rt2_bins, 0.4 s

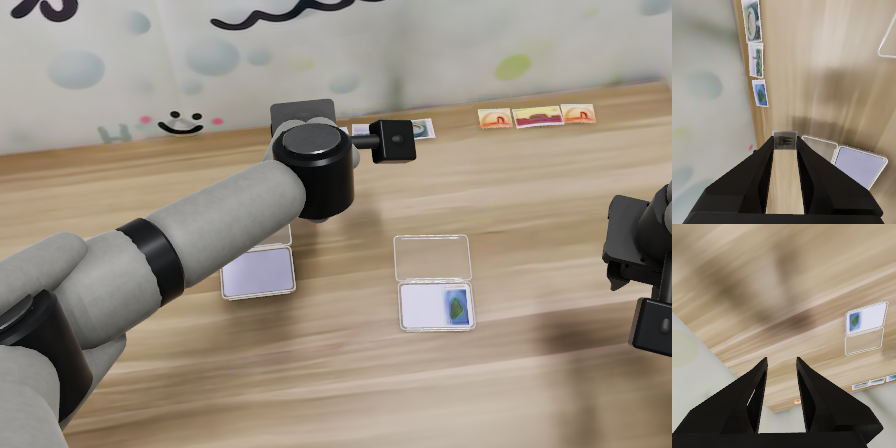R 342 -267 121, 1 0 -100, 40 92 0, 35. L 556 26 70, 42 -2 -91, -91 1 -42, 27. Camera 25 66 830, 51 -7 -86, -14 -99 0

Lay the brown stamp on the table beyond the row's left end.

0 128 128 128 128 128 128 156 149 145 123 128 117 132 185
